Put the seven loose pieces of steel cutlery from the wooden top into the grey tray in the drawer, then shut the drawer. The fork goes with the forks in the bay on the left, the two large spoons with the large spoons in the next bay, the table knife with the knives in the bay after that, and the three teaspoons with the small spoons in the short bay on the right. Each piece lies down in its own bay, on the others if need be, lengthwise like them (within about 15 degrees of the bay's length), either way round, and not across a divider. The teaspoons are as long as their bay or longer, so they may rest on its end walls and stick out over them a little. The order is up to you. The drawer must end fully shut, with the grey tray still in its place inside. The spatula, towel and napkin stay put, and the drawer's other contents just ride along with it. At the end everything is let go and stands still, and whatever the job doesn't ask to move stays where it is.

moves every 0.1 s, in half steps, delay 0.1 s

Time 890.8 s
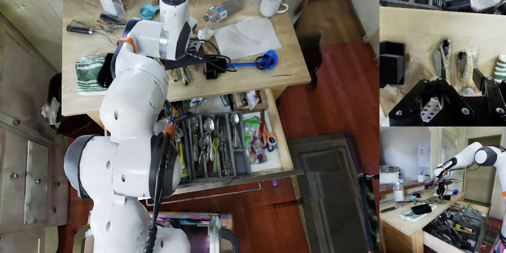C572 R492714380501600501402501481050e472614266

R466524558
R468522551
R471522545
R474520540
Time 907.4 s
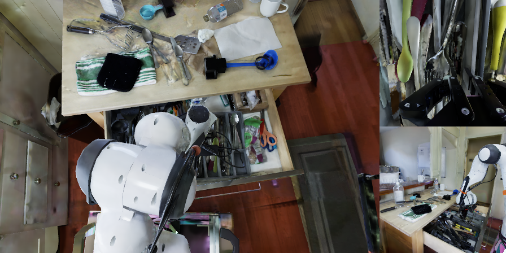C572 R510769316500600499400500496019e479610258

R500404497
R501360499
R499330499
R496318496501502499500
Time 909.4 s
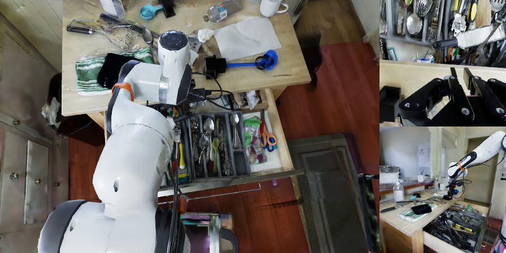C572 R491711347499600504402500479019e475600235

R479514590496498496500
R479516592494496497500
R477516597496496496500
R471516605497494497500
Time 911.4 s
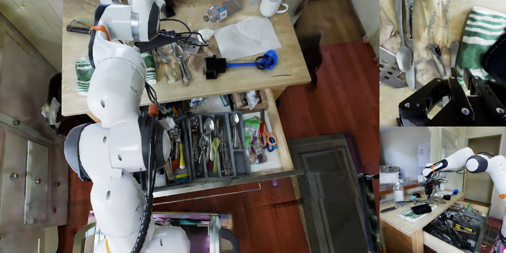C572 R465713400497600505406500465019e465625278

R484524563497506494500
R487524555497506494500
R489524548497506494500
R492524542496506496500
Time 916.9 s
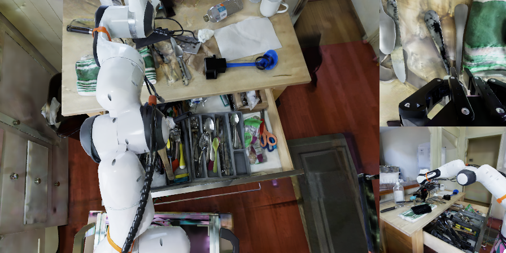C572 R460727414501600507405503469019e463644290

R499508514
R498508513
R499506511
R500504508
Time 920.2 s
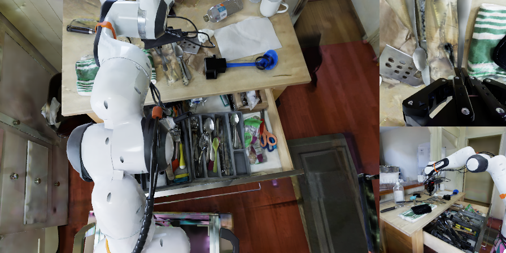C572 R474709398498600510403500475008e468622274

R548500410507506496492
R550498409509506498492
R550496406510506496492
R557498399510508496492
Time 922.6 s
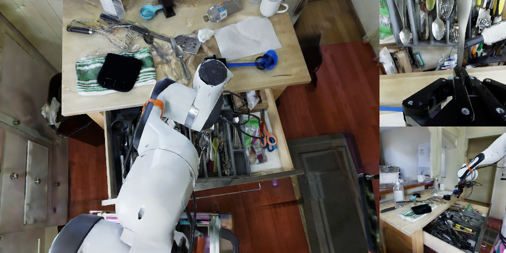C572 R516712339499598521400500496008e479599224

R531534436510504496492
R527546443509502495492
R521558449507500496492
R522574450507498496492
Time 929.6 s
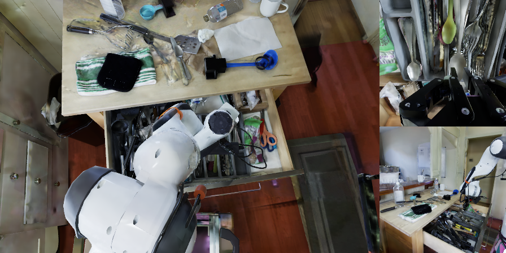C572 R528744325505597525400505497018e479602240

R458334525494484505500
R454334542491480502500
R455372557492480500500
R457412566489482497500
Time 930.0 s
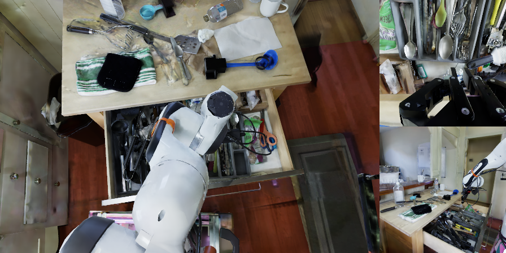C572 R519719331499597524401503486018e481599222

R460448569486484496500
R472474555485488495500
R473490562485488495500
R471500569485488495500
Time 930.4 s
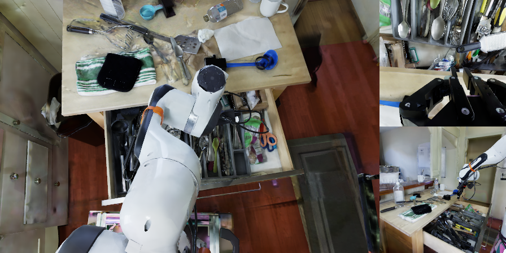C572 R513711338498598522402503478018e480599222

R465504580485486495500
R468504572486488496500
R467508576487486498500
R464512579487484498500
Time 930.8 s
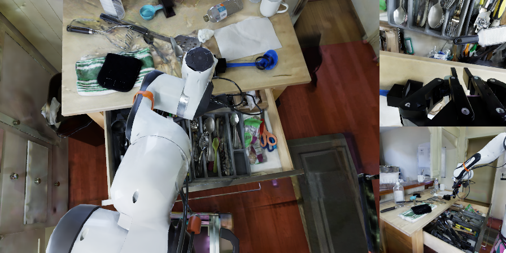C572 R507711348499598518404505472018e478600231

R461512584486482499500
R468512572487486498500
R467512576487484498500
R464514579487484498500
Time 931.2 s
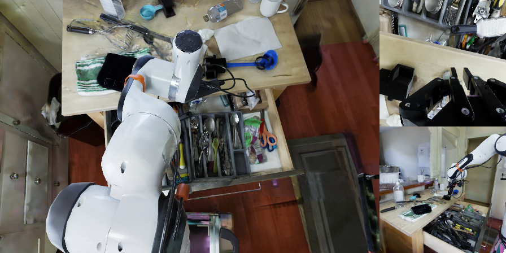C572 R500712358499599515406504465018e475602241

R456514586487482498500
R464512576487484498500
R462514577487484498500
R461516582487484498500
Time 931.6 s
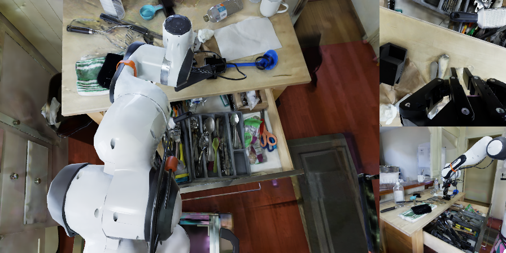C572 R493713368499599512409504458018e472605250

R456516589486482499500
R464516576487484498500
R462518580487484498500
R461518582487482498500
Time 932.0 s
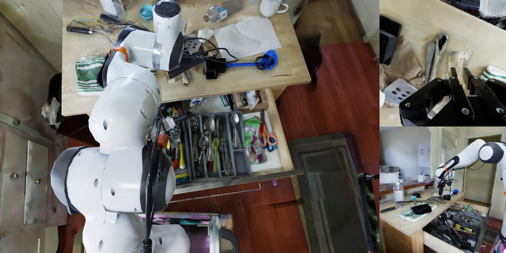C572 R487713378500600508413504451018e469611260

R455516587487482498500
R461516576489484499500
R461518579489488499500
R459520583490492501500
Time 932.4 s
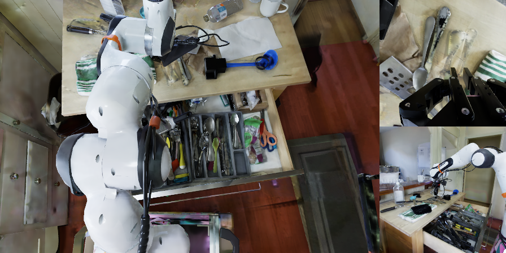C572 R480714388500600505417503444018e466617269

R458520587492494500500
R465520578493496501500
R468520572493498501500
R473520562493500501500
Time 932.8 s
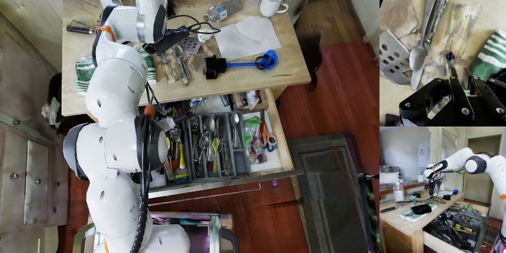C572 R472715399501600504420503441018e464626278

R478516556496502501500
R479516549496504501500
R484516539494504503500
R487514533494504503500
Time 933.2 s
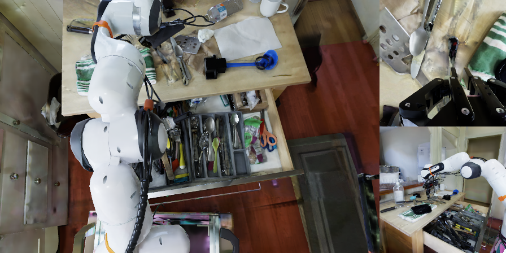C572 R469716405501600504420503440018e463633284

R490514528494504503500
R492514524494504503500
R490514522494504503500
R489514521494504503500
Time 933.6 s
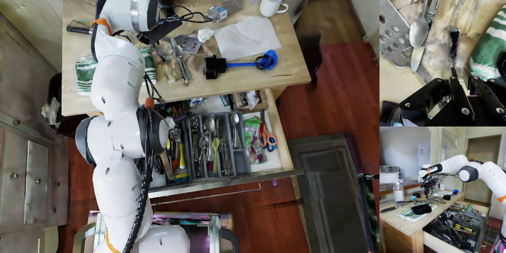C572 R467716409501600504420503440018e463638287

R492516518496504501500
R497516511
R500516506494502503500
R501514501494502503500
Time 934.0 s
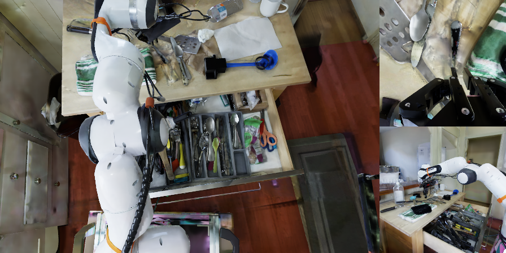C572 R466716411501600504420503440018e463642289

R501512499494504503500
R501512499494504503500
R501510499
R501508501
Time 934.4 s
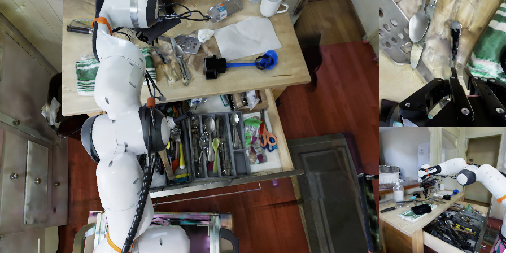C572 R466717411501600502419502441018e464643290

R499504501
hold
hold
hold
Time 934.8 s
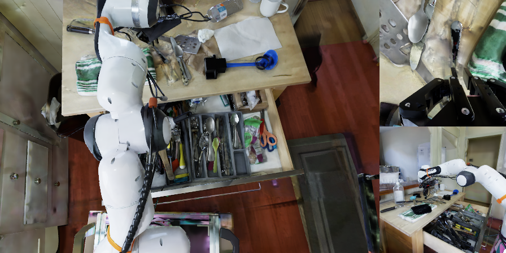C572 R466718412500600501419501442018e465645291

hold
hold
hold
hold
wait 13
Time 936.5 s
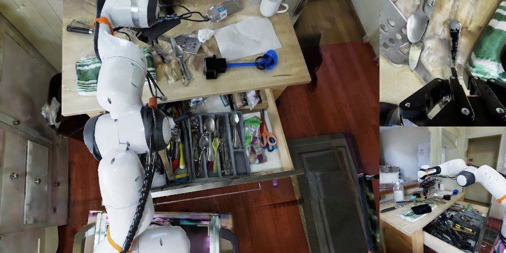C572 R466718411500600501419500442018e464645291

hold
hold
hold
hold
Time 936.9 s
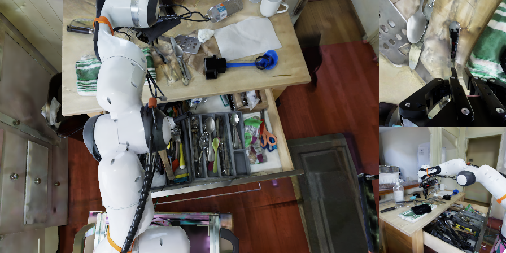C572 R466718411500600501419500442018e464645291

R503520503
R504536504501502499500
R504546507
R504546510504504499500
R502542511504504499500
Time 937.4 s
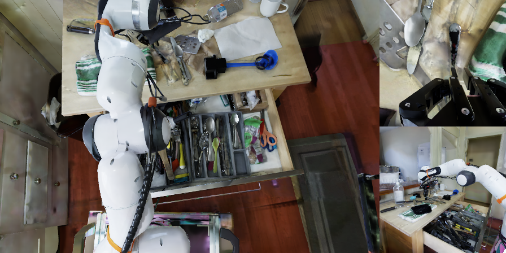C572 R466722410500600500418500442018e464645291

R501536513506504500500
R501530513506504500500
R501528516506504500500
R499526514
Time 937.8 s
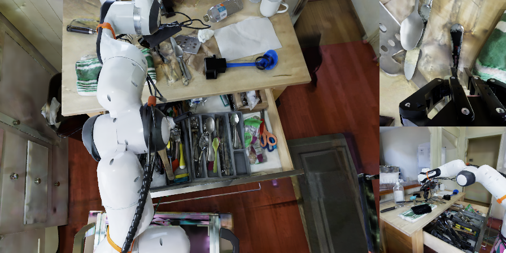C572 R467726410500600501418501443018e464645291

R499524514
R498522515
R498516515
R498512515
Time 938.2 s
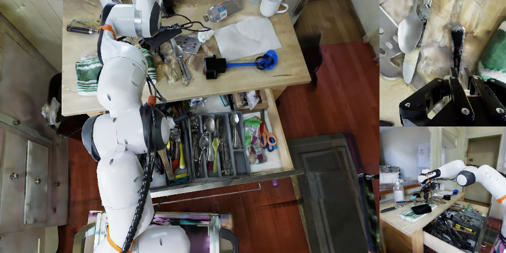C572 R467729410501600501417501444018e464645291

R496510517
R496510517
R496510517
R496510514
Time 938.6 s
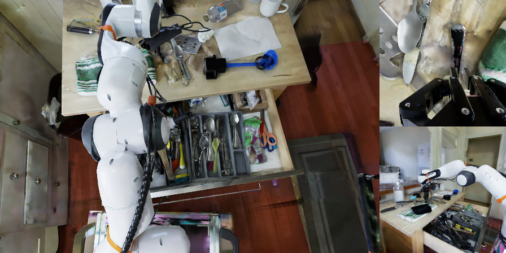C572 R467729410500600502417501444018e464645291

R499508511
R500504508
R500500506
R500496506
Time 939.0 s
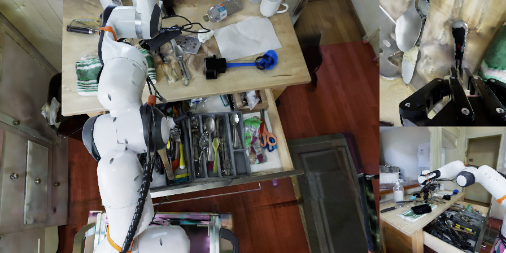C572 R467730411500600503417502444018e464646291

R501498504
hold
hold
hold
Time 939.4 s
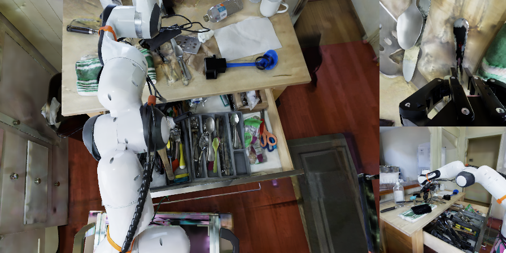C572 R467730412500600503417502444018e464646291

R500500497499502501482
R500498497499502501482
R500498497497502500485
R500498497497500500491
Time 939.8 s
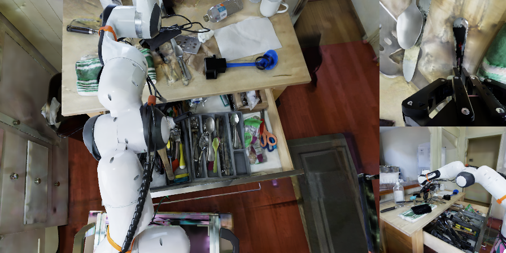C572 R467730412500600503417502445010e464646291

R502498496497500500491
R502498496497500500491
R502500496
hold
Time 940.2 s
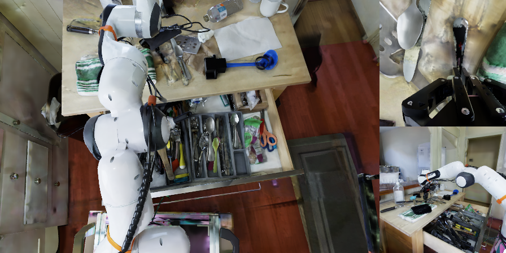C572 R467730412500600503417502445010e464647292

hold
hold
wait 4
R501452499
R504406496
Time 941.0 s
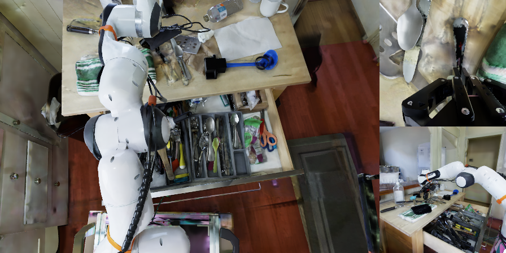C572 R467730412500600502417501445010e464647291

R528378474
R552366453503502500491
R571400433503506500491
R579440415503508500491
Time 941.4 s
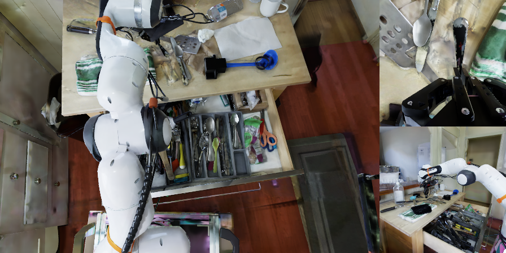C572 R470715412500600504416502447010e465642289

R577476403503510503491
R555496421504506502491
R551504419506504500491
R552504418507506502491
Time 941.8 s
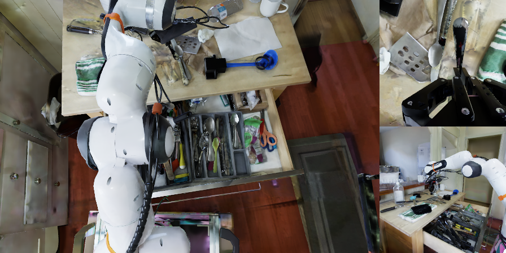C572 R482709402499600504412501453010e468629281

R561504412508506500491
R550500425508504500491
R550498422508504500491
R553498419510506502491
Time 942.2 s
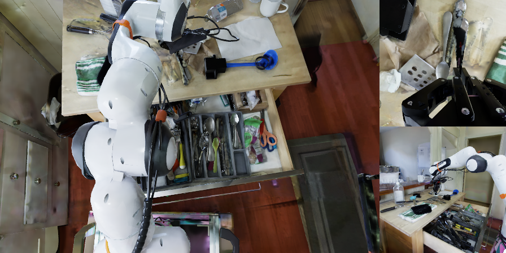C572 R490709395499600506409502458010e470622275

R562500414510508502491
R549500426508504500491
R550498425510504502491
R550498425511504501491
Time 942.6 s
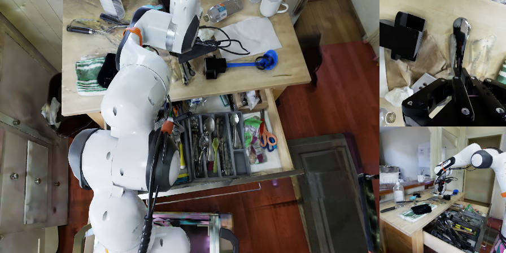C572 R500709386498600509407502464010e472616267

R559498419511506501491
R546498429511504501491
R549498426511504501491
R550498425511506501491
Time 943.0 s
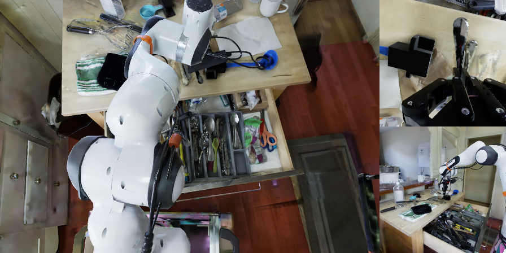C572 R509709378498599512405502470010e474611261

R556500419511508501491
R544500433510504502491
R546498429511504501491
R549498429511506501491
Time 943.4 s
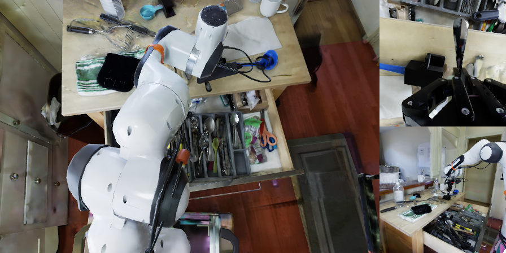C572 R517709371498599514403502475010e476608256

R556500422511508501491
R543500434511504501491
R544500433511504501491
R546500431511506501491
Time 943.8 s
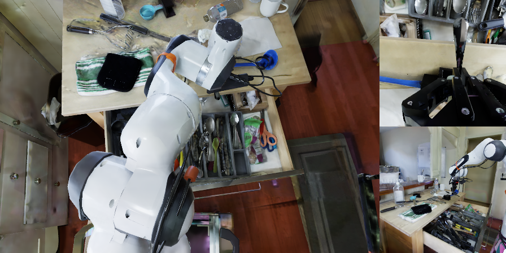C572 R526709363499599516402502481010e479606250

R552500426513508502491
R540500437511504501491
R541504435513504502491
R541510435513506502491
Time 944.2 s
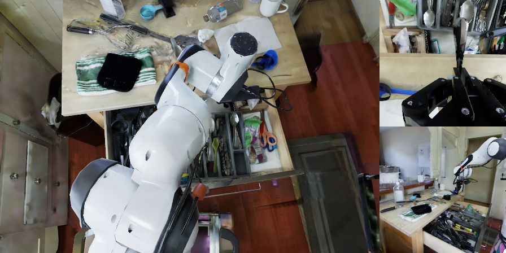C572 R536709355499598518401502486010e480604246

R550516430515508502491
R537514442513506502491
R534524442511504501491
R534534445511502501491
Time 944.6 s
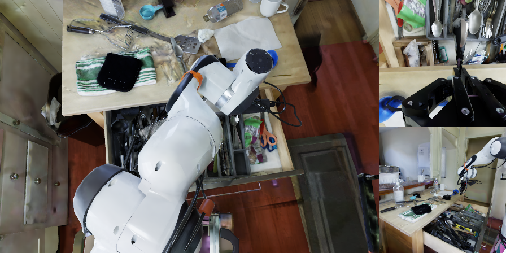C572 R544711347500598521400501492010e482603242

R540546442511502501491
R531538451510500499491
R528552456509498498491
R526566463506498497491
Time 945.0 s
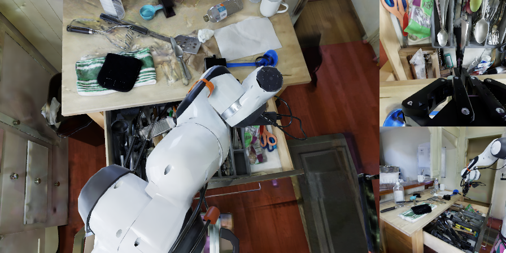C572 R550716340499597523400500495010e484603241

R527584464506496497491
R524572470504496496491
R521580476503496494491
R516584482503496494491
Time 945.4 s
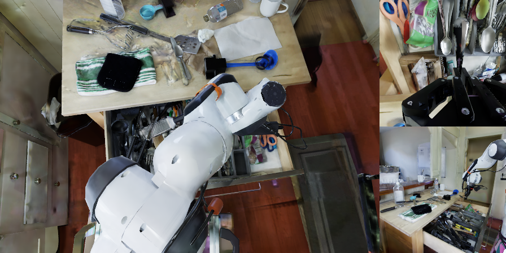C572 R554725336498597525400499495010e485605245

R513594485503496494491
R511578485503498494491
R509582486502498493491
R506586489503498494491
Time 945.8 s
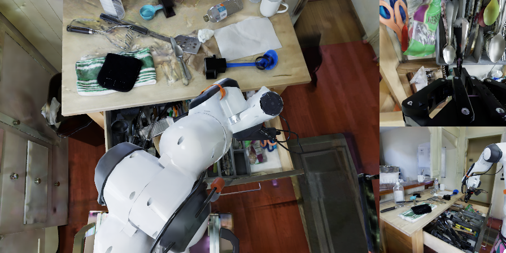C572 R555737334497597525400499495010e486608253

R506594492503498494491
R508576490502498493491
R510576491502496493491
R512570495502496493491
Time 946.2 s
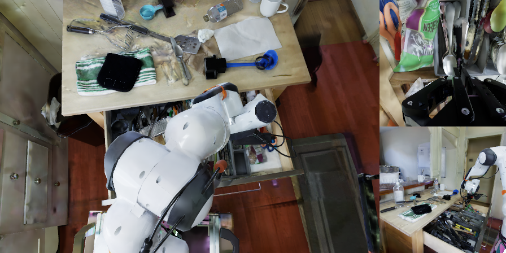C572 R555749334497597525400498495010e489613260

R511566498503498492491
R513562496502498493491
R512554495502498493491
R513536494502498493491
